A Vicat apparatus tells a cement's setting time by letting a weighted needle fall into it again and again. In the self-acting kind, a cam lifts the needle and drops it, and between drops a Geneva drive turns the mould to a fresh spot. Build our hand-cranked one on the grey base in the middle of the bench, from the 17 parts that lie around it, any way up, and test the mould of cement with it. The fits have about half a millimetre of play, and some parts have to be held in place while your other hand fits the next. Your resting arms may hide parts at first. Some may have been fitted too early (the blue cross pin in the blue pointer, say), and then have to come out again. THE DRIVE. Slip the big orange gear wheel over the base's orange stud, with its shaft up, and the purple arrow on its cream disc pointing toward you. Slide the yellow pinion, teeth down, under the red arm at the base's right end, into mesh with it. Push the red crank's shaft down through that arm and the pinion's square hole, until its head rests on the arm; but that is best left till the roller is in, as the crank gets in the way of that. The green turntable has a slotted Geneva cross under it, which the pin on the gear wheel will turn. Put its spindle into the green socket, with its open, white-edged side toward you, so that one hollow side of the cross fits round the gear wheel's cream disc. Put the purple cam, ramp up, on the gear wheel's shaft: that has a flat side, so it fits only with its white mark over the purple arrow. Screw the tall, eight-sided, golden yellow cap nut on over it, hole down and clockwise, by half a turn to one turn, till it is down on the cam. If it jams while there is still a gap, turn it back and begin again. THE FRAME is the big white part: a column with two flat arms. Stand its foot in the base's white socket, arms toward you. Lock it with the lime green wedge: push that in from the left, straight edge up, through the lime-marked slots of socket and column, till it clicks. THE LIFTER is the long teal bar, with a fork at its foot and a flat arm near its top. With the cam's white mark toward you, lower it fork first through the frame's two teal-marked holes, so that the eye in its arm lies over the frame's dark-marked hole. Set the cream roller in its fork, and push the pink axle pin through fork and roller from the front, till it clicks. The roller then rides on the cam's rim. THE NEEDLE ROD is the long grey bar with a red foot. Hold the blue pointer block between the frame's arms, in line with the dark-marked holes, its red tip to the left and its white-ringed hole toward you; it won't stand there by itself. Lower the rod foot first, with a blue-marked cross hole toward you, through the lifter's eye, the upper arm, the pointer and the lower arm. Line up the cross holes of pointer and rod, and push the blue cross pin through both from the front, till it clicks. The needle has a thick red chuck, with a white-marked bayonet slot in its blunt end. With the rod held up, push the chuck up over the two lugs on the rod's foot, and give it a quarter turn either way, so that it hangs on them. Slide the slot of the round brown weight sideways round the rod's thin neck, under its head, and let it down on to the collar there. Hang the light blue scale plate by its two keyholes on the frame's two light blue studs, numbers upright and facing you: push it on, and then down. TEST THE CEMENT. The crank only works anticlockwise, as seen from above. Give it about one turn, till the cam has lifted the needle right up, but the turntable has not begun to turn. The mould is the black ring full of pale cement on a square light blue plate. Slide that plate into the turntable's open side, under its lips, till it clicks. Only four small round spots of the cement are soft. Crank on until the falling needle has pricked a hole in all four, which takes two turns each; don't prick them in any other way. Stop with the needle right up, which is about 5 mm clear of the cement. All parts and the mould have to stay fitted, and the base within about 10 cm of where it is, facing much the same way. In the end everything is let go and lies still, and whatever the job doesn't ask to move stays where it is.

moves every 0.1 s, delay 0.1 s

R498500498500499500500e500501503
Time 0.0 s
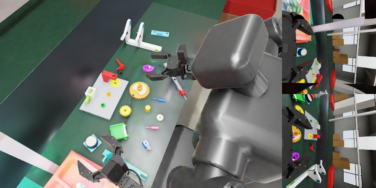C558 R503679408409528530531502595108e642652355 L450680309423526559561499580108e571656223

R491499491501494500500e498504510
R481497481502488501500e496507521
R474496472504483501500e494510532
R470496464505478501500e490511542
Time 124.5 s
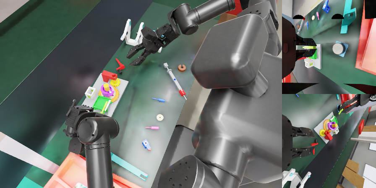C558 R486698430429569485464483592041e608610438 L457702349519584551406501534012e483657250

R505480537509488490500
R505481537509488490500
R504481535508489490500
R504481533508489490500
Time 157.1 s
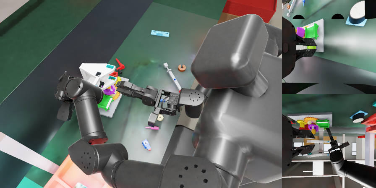C558 R474682378406500534500400499029e596666401 L436713377514592537406501533012e478644291

L507497508
L507497508
L505497507
L504497506
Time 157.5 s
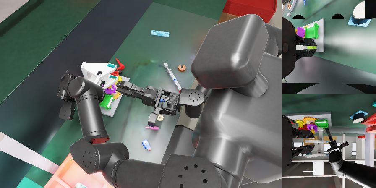C558 R474682378406500534500400499029e596666401 L437713379513592538405501532012e478645291

L503498504
L503498503
L503497503
L503497504
L503498504
L502498503
L502498503
L502498503
L502498503
L502498503
L502498503
L504497505
L506497507
L507497509
L507496509
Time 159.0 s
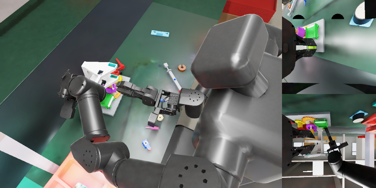C558 R474682378406500534500400499029e596666401 L438713380513592538405501532012e479645292

L506496508
L506496508
L504496506
L503496505
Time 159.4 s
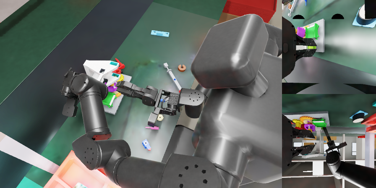C558 R474682378406500534500400499029e596666401 L439713382513592538405501532012e480644293

L502496503
L501496503
L501496503
L501496503
L501496503
L501496503
L501496503
L502496503
L502496503
L501496503
L501496503
L504496505
L506495508
L505495508
L506495508502502499490
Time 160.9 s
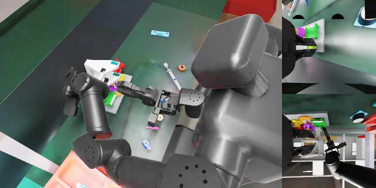C558 R474682378406500534500400499029e596666401 L441713383513592538405501532012e480644294

L506495508
L505495507
L507495509
L508494510
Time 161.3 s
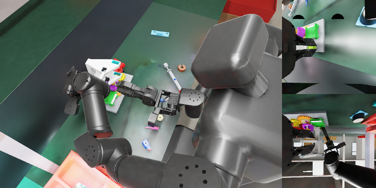C558 R474682378406500534500400499029e596666401 L441713384514592538405500533012e481644295

L507494509
L505495507
L503495505
L502494504
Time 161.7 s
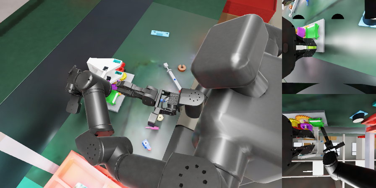C558 R474682378406500534500400499029e596666401 L443713385514592538406501533012e481644296

L502494504
L502494504
L502494504
L502494504
L502494504
L502494504
L502494504
L502494504
L502494504
L502494504
L501497503500500499490
L501500502
L500501502500500500490
hold
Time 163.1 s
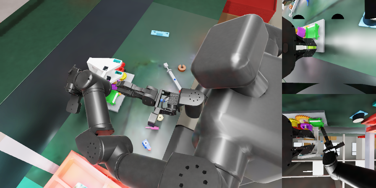C558 R474682378406500534500400499029e596666401 L443713385514592537405501533012e481644297

hold
hold
hold
R513499507496499495470
R526499515491497489470
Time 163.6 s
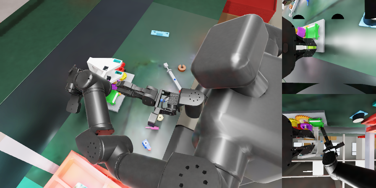C558 R474682379406501533499400501025e597665402 L443713385514592537405501533012e481644297

R523498514493498491479
R523497514493498492500
R528498517490497489500e531470526
R523497516493498491500e526474520
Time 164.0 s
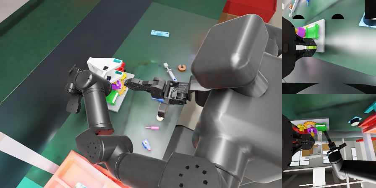C558 R484682384406519528484402513000e605657412 L443713385514592537405501533012e481644297

R523496515493499492500
R528499516490498489500
R522496515493498492500
R519494516493498491500
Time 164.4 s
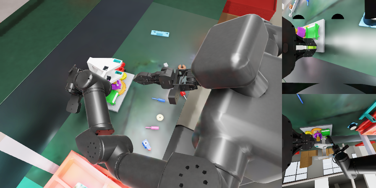C558 R495682390409536522469408525000e616639424 L443713385514592537405501533012e481644297

R523498518489497487500
R511495521489496488500
R499497521489496487500e489427527
R481499521489497487500
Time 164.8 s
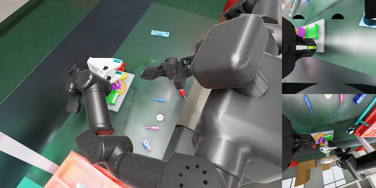C558 R502685394417555510452421538000e618621432 L443713385514592537405501533012e481644297

R467499523490497488500
R474496517495499495500
R474498514495499495500e495526496
R471507509490497490500
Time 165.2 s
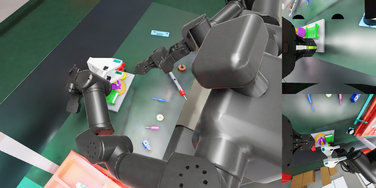C558 R493688400429571497436438545000e613617435 L443713385514592537405501533012e481644297

R472501513493500495500
R471500513493500494500
R470507510490498489500
R471501511493499494500
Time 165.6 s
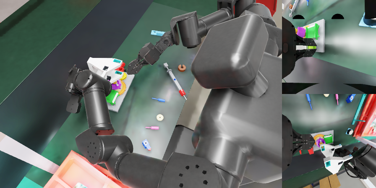C558 R483691404440579485427454551000e605629433 L443713385514592537405501533012e481644297

R471501511493499494500
R469507511491497490500
R472503511493498493500
R472503511493499493500
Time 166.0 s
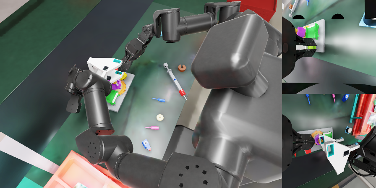C558 R472693407450583475421469553000e591636431 L443713386514592537405501533012e481644297

R470507511491498490500
R473504510493499493500
R472504510493499492500
R470508510490498489500
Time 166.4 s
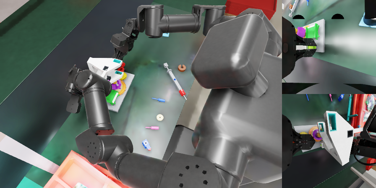C558 R463697410463585463416487553000e575638428 L443713386514592537405501533012e481644297

R475504509494499493500
R480506505497500496500
R483512499496499496500
R489509498497499497500
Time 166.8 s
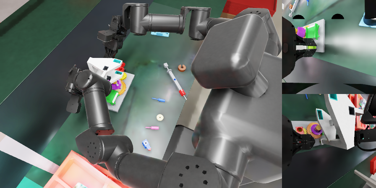C558 R454700412472585455414499552000e561638424 L443713386514592538405501533012e481644297

R493509497
R495511495
R496512492
R498508495
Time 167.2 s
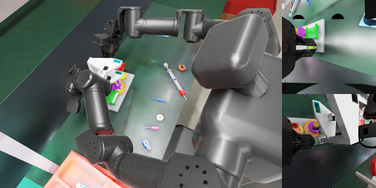C558 R452704410472585454414500552000e556638421 L443713386514592538405501533012e481644297

R498506497
R498507497
R498507496
R498507496
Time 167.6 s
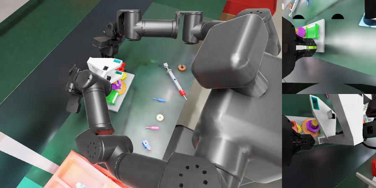C558 R451706408472585454414500552000e555639420 L443713386514592538405501533012e481644297

R498507496
R499507496
R499505497
R500503499
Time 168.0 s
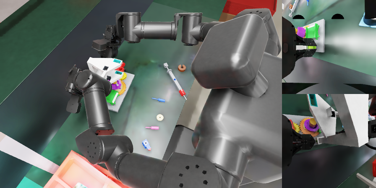C558 R450708407472585454414500552000e554640419 L443713386514592538405501533012e481644297

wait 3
R499501499
R499501496
R498501494
R498501494
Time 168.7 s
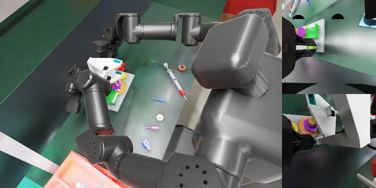C558 R450709406472585454414500552000e554640419 L443713386514592538405501533012e481644297

R498500493 L502500503
R498499493 L504499505
R498498492499499500500 L505498506
R498497489 L506498507
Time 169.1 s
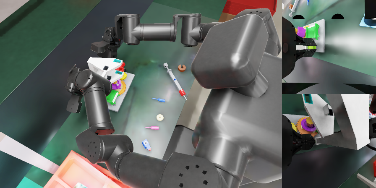C558 R449709405473585455415500552000e553640418 L443713386514592537405501532012e481644297

R497497488498497501500 L506497508501502500490
R496496486498497502500 L506497509
R497496486498498501500 L506497508
R497496486498498501500 L506497508
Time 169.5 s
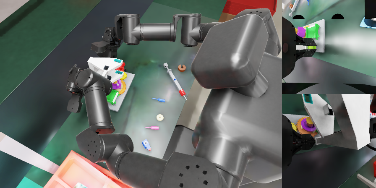C558 R449709405473585455415500552000e553640418 L443713386514592537405501532012e482644298

R497496486498497501500 L506497508
R497496486498497501500 L506497508
R497496486498498501500 L506497508
R497496486498498501500 L506497508
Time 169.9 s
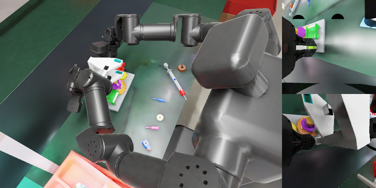C558 R449709405473585455415500552000e553640418 L443713386514592537405501532012e482644298

R497496486498497501500 L506497508
R497496486498497501500 L506497508
R497496486498497501500 L506497508
R497496486498498501500 L506497508
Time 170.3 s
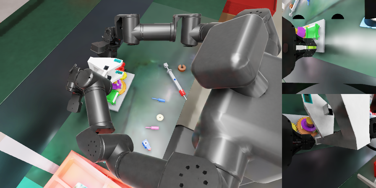C558 R449709405473585455415500552000e553640418 L443713386514592537405501532012e482644298

R497496486498498501500 L506497508
R497496486498497501500 L506497508
R497496486497497501500 L506497508
R497496486497498501500 L506497508
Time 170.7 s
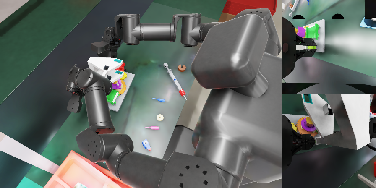C558 R449709405473585455414500552000e553640418 L443713386514592537405501532012e482644298

R497496486498498501500 L506497508
R497496486498498501500 L506497508
R497496486498498501500 L506497508
R497496486498497501500 L506497508
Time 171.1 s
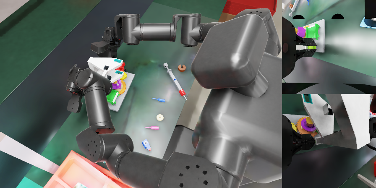C558 R449709405473585455415500552000e553640418 L443713386514592537405501532012e482644298

R497496486498497502500 L506497508
R497496486498497501500 L506497508
R497496485497498501500 L507497510502502500490
R496496484497498501500 L509497511502503500490
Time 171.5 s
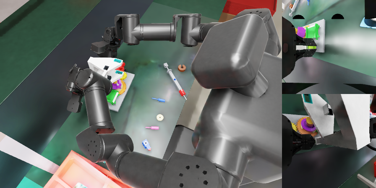C558 R449709405473585455415500552000e553640418 L443713386514592537405501532012e482644298

R496496484497497501500 L510497513502503500490
R496496483497497501500 L510496514503504500490
R496496483497497502500 L510496514503504500490
R496496483497498502500 L510496514502503499490
R496496483497498501500 L510496514502503499490
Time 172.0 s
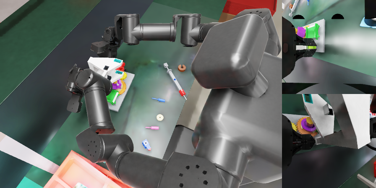C558 R449709405472585455415500552000e553640418 L443713386514592537405501532012e482644298

R497496483498497501500 L510496513502503500490
R497495483498497501500 L510496513502503500490
R497495483497497501500 L510496513502503500490
R497496483497497501500 L510496513502503500490
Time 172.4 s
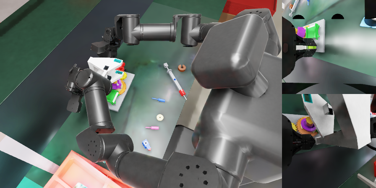C558 R449709405473585455415500552000e553640418 L443713386514592537405501532012e482643298

R497496483497497501500 L510496513502503500490
R497495483497497501500 L510496513502503500490
R497495483497497501500 L510496513502503500490
R497496483497497501500 L510496513502503500490
R497496483497497501500 L510496513502503500490
R497495483497497501500 L510496513502503500490
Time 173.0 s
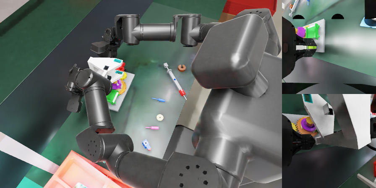C558 R449709405473585455415500552000e553640418 L443713386514592537405501532012e482643298

R497495483497497501500 L510498513502503500490
R497496483497497501500 L510499513502503500490
R497496483497497501500 L509499514
R497495483497497501500 L508499514501502500490
R497495483497497501500 L509497514
R497495483497497501500 L509496514
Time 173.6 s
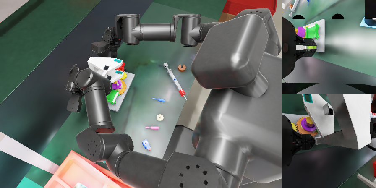C558 R449709405473585455415500552000e553640418 L443713386514592537405501532012e482643298

R497496483497497501500 L510496513
R497496483497497501500 L511495513503503500490
R497495483497497501500 L511496513504504499490
R496495483497498501500 L512496512504504499490
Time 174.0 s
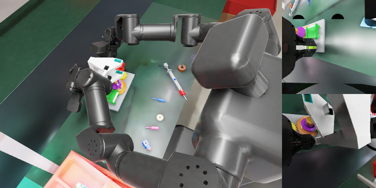C558 R449709405473585455414500552000e553640418 L443713386514592537405501532012e482644298

R496495483497498501500 L512498511503503499490
R497495483497497501500 L511499511503502499490
R497495483497497501500 L510498511502503499490
R496495483497497501500 L509497509500503500490
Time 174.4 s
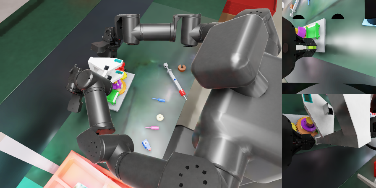C558 R449709405473585455415500552000e553640418 L444713387514591539405501532012e482644298

R496495483497497501500 L509497509
R496496483498497502500 L508497509
R496495482498497502500 L508497508
R496495482497497501500 L508497508
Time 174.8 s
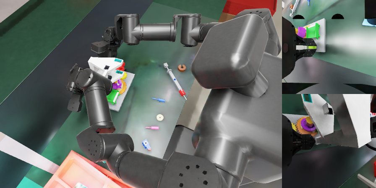C558 R449709405473585455415500552000e553640418 L444713387514591538406501533012e482644298

R496495482497497501500 L508497508
R496495482497497501500 L508497508
R496495482497497502500 L508497508
R496495482497497502500 L508497508
R496495482497497501500 L508497508
R496495482497497501500 L508497508
R496495482497497501500 L508497508
R496495482497497502500 L508497508
R496495482497497502500 L508497508
R497496486498498501500 L506498506
R498497489 L504499504501501500490
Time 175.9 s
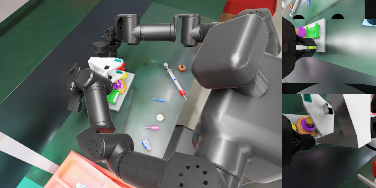C558 R449709405473585455415500552000e553640418 L444713387514591538406501533012e482644298

R498498492499498501500 L502500502
R499499495499499500500 L500501500500500500490
R497499490 L499500495
R495499485 L497500491
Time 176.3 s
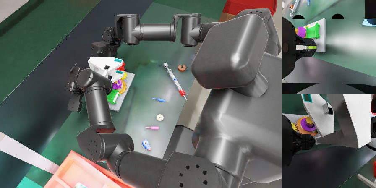C558 R449709405473585455415500552000e553640418 L444713387514591538406501533012e482644297

R494498481 L495500487
R493497478 L493501484
R492496475499498502500 L491501482
R492496475499498502500 L490500482
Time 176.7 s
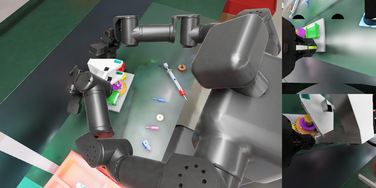C558 R448710403472586457416500553000e552641417 L444713384515591539406500535013e481646294

R493496473498497501500 L489501481
R493496473498497501500 L489501481
R493496473498497501500 L488501481
R494496474498497501500 L489501482
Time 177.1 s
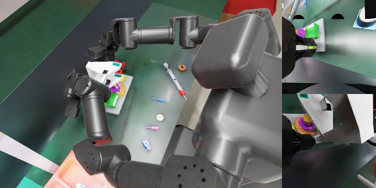C558 R447710399472586457416499553000e551641416 L443713380515591539406501535014e480647290

R495496477497497501500 L489501485
R497496483497497501500 L490501489
R499496488497497501500 L491501491
R500496491498498500500 L491501491
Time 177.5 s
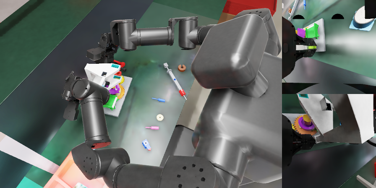C558 R446710397472586457415499553000e551641415 L442713378515591539406501535014e479647288

R501496494 L491501491
R501496494498498500500 L491501492
R501497493 L491501492
R500497494 L492501492
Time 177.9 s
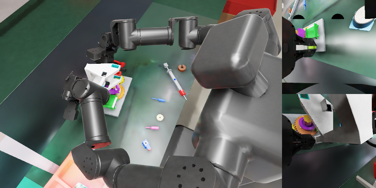C558 R446709397473586456415499552000e551641415 L442713378515591539406501535014e479647287

R500497494 L492501492
R500498494 L492501493
R500498495 L492501493
R500498495 L492501494
R500498496 L492501494
R500499496 L492501494
R500499496 L492501494
R500499496 L492501494
R500499496 L493501495
R500499497 L493501495
R500499497 L493501495
R500499497 L493501495
R500499497 L493501495
R500499497 L493501495
R500499497 L493501495
R500499497 L493501495499499501515
R500499497 L493501495499499501515
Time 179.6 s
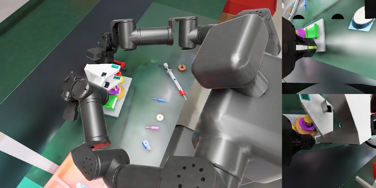C558 R446709396473585455414500552000e551641415 L442713377516591539406502535014e479647287

R500499497 L493501495499498501512
R500499497 L498503497499499500505
R500499497 L500503498
R500499497 L501502499
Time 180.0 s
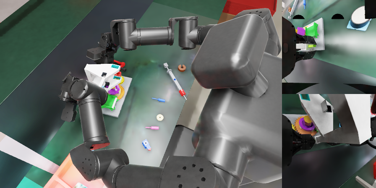C558 R446709396473585455414500552000e551641415 L440712376514591538406501533028e478647287

R500499497 L501502499
R500499497 L502501500
R500499497 L501495498
R500499497 L500489496
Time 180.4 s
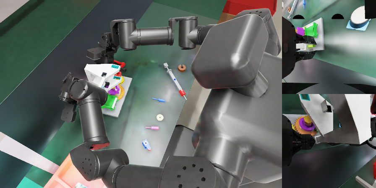C558 R446709396473585455414500552000e551641415 L440713376514591538406501533028e478647286

R500499497 L497477492
R500499497 L496468490
R500499497 L497478495
R500499497 L501492501
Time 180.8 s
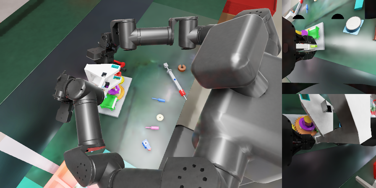C558 R446709396473585455414500552000e551641415 L438703372514591538406501533028e475645283

R500499497 L503500501
R500499497 L503500501
R500499497 L503500501
R500499497 L503500501
R500499497 L502500501
R500499497 L502500501
R500499497
R500499497
R500499497
R500499497
R500499497
R497490508499502501540 L503499493500505501510
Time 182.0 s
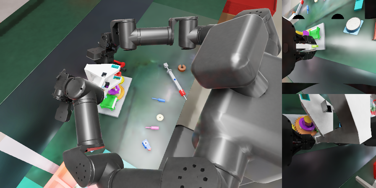C558 R446709396473585455414500552000e551641416 L438703372515591538406501533028e475644282

R494481520498504502540 L506497487499510503510
R491476529498505502540 L505498483499511504507
R491478537500507502540 L505497485499512504500
R492478538500508502540 L505498483499513503500
